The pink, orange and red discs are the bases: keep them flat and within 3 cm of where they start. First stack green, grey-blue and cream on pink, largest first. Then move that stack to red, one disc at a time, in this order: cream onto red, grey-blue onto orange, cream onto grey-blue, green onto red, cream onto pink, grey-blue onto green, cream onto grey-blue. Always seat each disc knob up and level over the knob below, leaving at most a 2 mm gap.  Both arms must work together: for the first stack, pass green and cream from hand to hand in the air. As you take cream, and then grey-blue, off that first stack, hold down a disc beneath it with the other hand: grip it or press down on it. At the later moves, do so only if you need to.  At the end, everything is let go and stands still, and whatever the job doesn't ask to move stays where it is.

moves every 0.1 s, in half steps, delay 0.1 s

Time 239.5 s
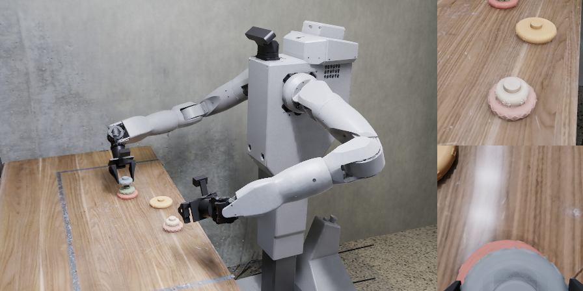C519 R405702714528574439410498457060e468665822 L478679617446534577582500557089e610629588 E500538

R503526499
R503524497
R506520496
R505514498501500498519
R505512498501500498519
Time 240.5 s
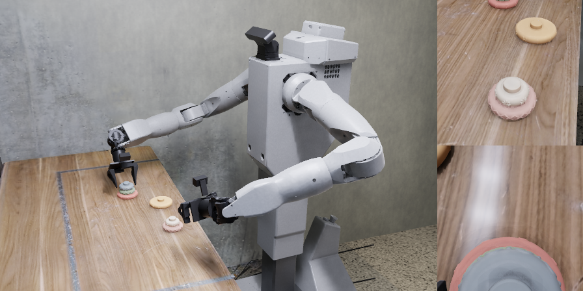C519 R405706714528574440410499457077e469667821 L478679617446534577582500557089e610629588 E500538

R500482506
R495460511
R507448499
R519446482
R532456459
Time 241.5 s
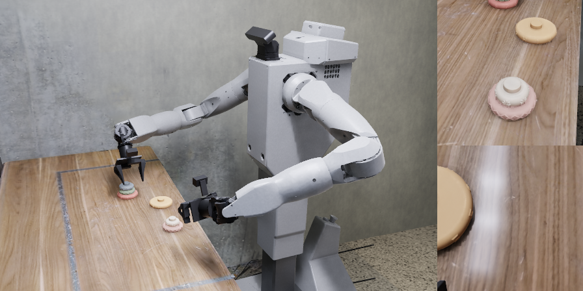C519 R416697702528575440409500458077e469667819 L478679617446534577582500557089e610629588 E500538

R554500440
R552500439
R552498437
R554498438498500499496
R554498438e512526462
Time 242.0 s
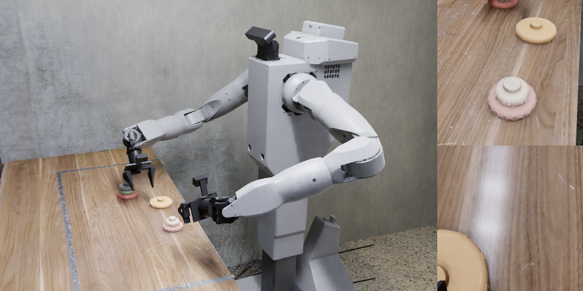C519 R428697688528575440409500458077e470671811 L478679617446534577582500557089e610629588 E500538

R554500440
R554500438
R554496438
R552496437
R554498438
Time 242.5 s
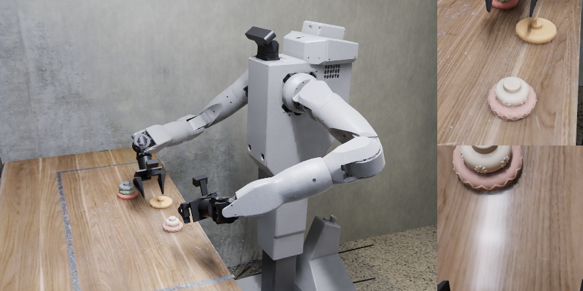C519 R440698674528575440409500458073e472676802 L478679617446534577582500557089e610629588 E500538

R554498438
R551498441
R534498460
R527504468
R523510471
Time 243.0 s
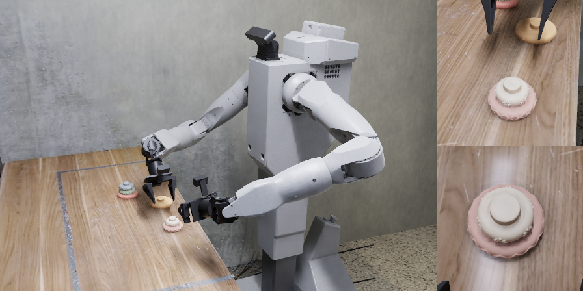C519 R451698661529574440410500457073e474679793 L478679617446534577582500557089e610629588 E500538

R521514472
R522512474
R517508479
R510510487
R503514493
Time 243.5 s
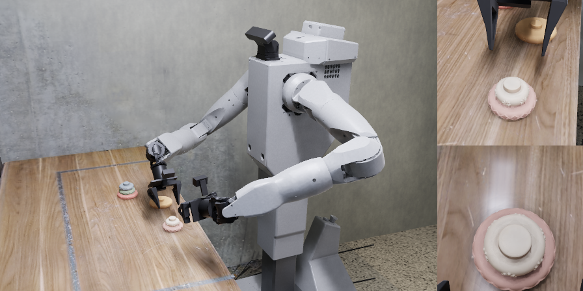C519 R456700655529574439410500457073e475681789 L478679617446534577582500557089e610629588 E500538

R502518494
R503518493
R503516493
R503510493
R502506496
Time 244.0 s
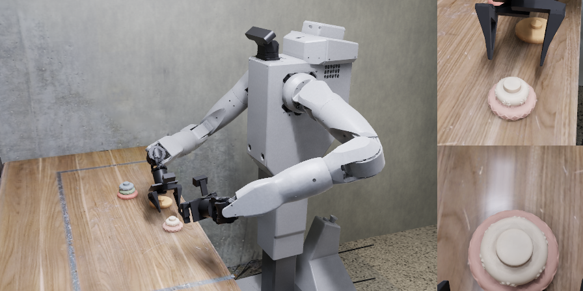C519 R456703654529574440409500458073e476682787 L478679617446534577582500557089e610629588 E500538

hold
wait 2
R505514489
R510528476
R517538470
R522538468
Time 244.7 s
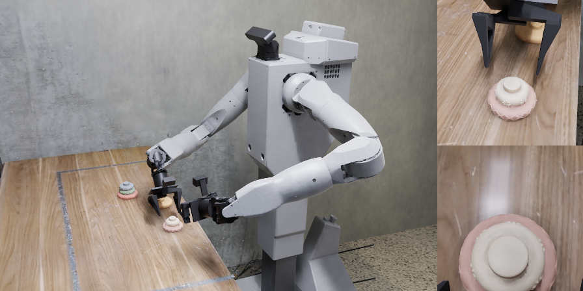C519 R457707651528575439409500458073e478683785 L478679617446534577582500557089e610629588 E500538

R515528474
R509520480
R505510489
R502506494
R501504498500498500460
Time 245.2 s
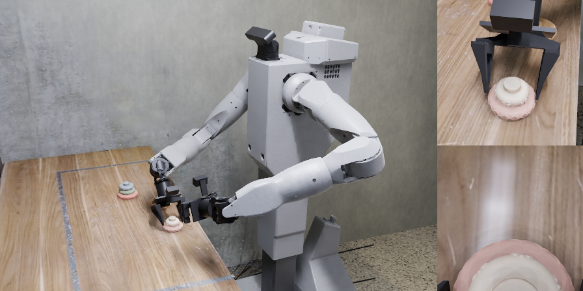C519 R460712646528574440409500457073e480685781 L478679617446534577582500557089e610629588 E500538

R501502498500500500460
R498500499500500500460
R496500500500500500460
R497500501500500500460
R497500501500500500460
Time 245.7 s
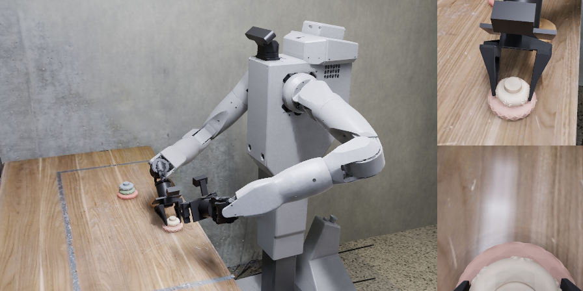C519 R460713646529574440410500457051e480685781 L478679617446534577582500557089e610629588 E500538

R497482501
R497462503
R489448517
R480436526
R457448545
R444468556
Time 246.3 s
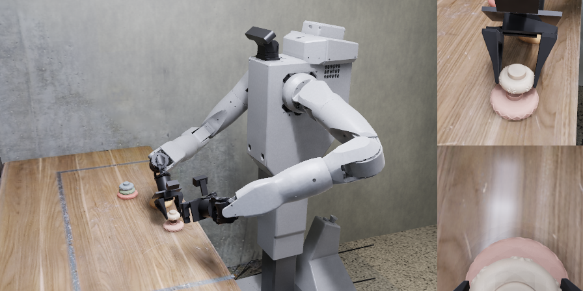C519 R459706649530575440410501457051e478683783 L478679617446534577582500557089e610629588 E500538

R448484563
R451488564
R454484563
R455482561
R452484562
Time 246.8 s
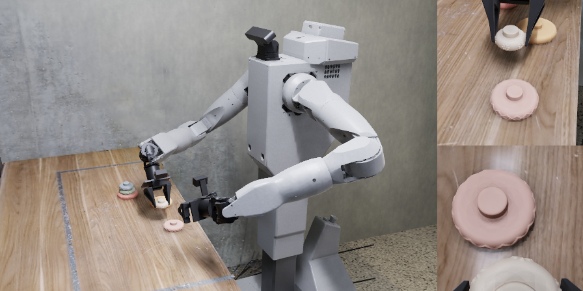C519 R447702663529575440410501457051e474679794 L478679617446534577582500557089e610629588 E500538

R450482561
R451480560
R451480560
R450480561
R450482561
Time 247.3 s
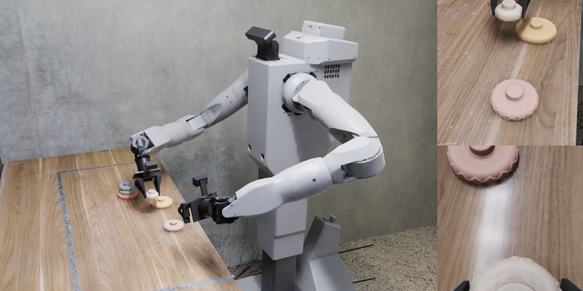C519 R437700677529575440410501457051e471675804 L478679617446534577582500557089e610629588 E500538

R450482561
R450482561
R450482561
R450482561
R448480563
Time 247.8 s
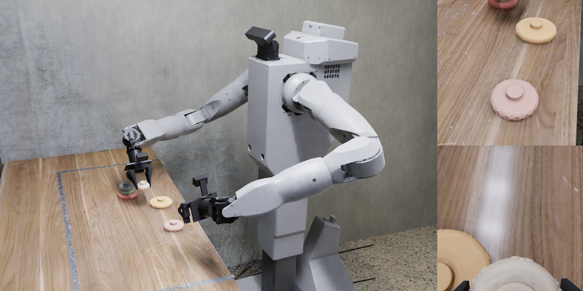C519 R426696691530575440410501456051e470671813 L478679617446534577582500557089e610629588 E500538

R450480561
R448480561
R450480561
R451482560
R450482561
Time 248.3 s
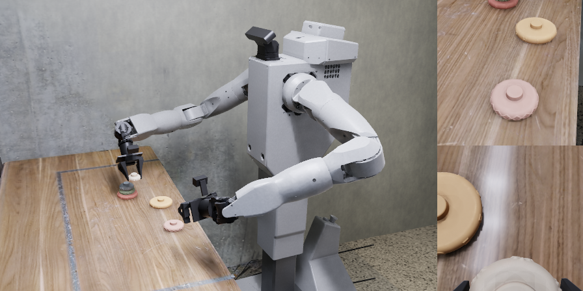C519 R415694705530575440410501456051e468666820 L478679617446534577582500557089e610629588 E500538

R452482558
R457482551
R468484539
R475494528
R479502524
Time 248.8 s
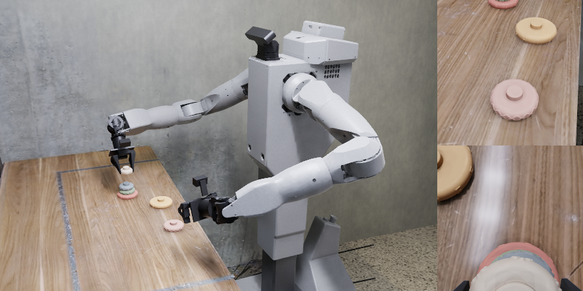C519 R406692717529575440410501457051e467663824 L478679617446534577582500557089e610629588 E500538

R481504520
R487500514
R496500505
R501504498e497492507
R502508494e498492506
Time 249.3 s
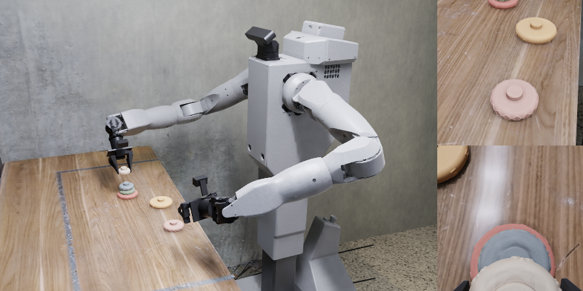C519 R403694720529575440410501457051e467662825 L478679617446534577582500557089e610629588 E500538

R500508496
R498506495
R500502496
R500500496
hold
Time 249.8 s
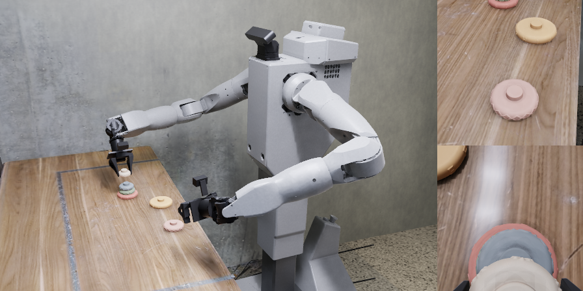C519 R403696720529575440410501457051e467662825 L478679617446534577582500557089e610629588 E500538

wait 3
R508508486
R514518473
R517522470
R519522471
R511522483
R506524496
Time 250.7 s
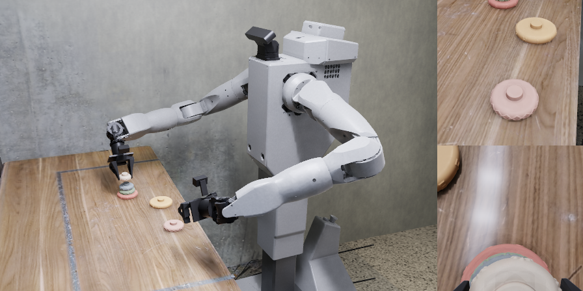C519 R405698714529574439410500457051e467663822 L478679617446534577582500557089e610629588 E500538

R502520501
R499520502
R499518502
R503514499
R503510499501500503520
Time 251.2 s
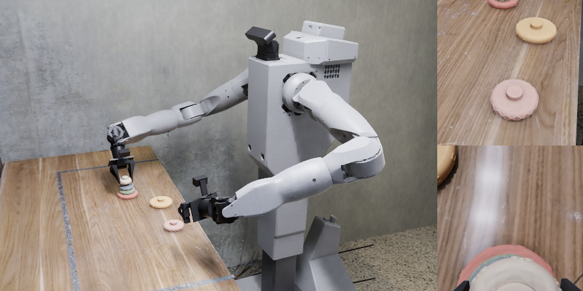C519 R405702714529574439410500457051e468665821 L478679617446534577582500557089e610629588 E500538

R502506501501500503520
R502504501500500500518
R503504503
R503504503
R501504503
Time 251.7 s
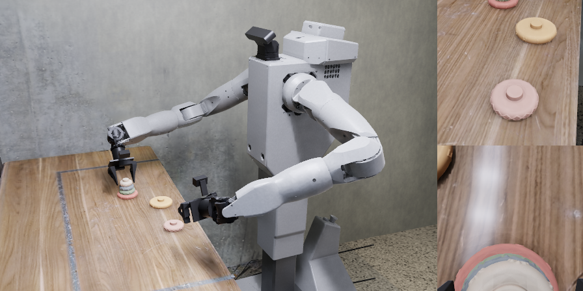C519 R405703713528575440409499457068e468665821 L478679617446534577582500557089e610629588 E500538

hold
R498480506
R495462511
R488438523
R477420538
R466412551
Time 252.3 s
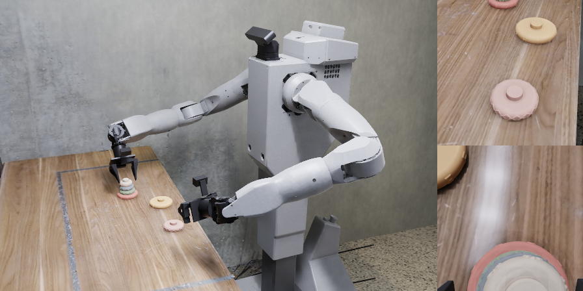C519 R406699716530575441410502456068e468664823 L478679617446534577582500557089e610629588 E500538

R462418558
R471444548
R480462537
R490478518
R498490506e495486507
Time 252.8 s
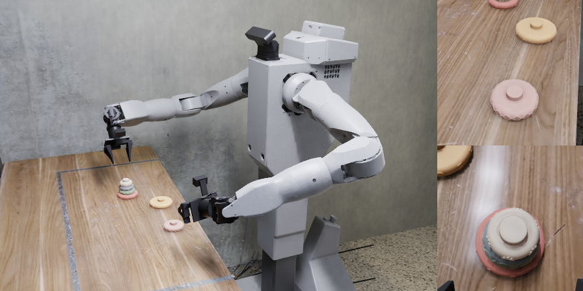C519 R399684727528575440409500458068e466657829 L478679617446534577582500557089e610629588 E500538

R500496500e496490505
R496494500
R492494503
R495492502
R497494501
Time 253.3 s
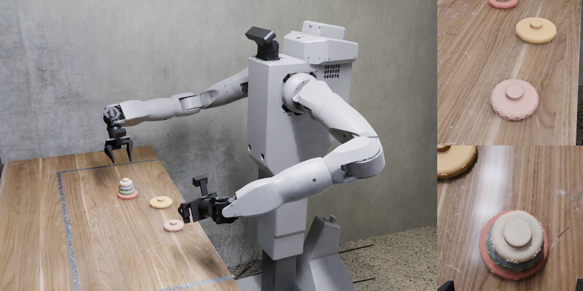C519 R400684727529575440410501457068e465656830 L478679617446534577582500557089e610629588 E500538

hold
hold
hold
hold
hold
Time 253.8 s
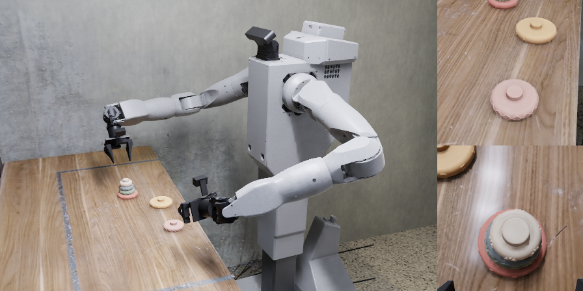C519 R400684727529575440410500457068e465655830 L478679617446534577582500557089e610629588 E500538

hold
hold
hold
hold
hold
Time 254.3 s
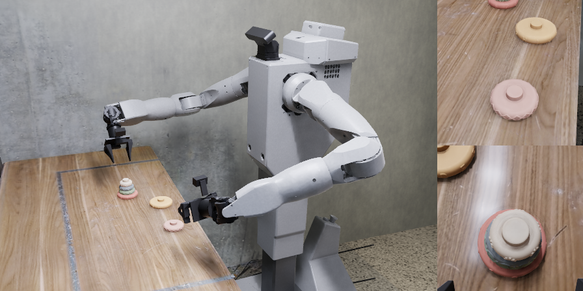C519 R400684727529575440410500457068e465655830 L478679617446534577582500557089e610629588 E500538

hold
hold
hold
hold
hold
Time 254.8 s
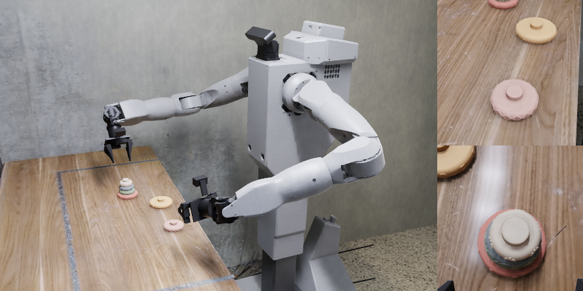C519 R400684727529575440410500457068e465655830 L478679617446534577582500557089e610629588 E500538

done
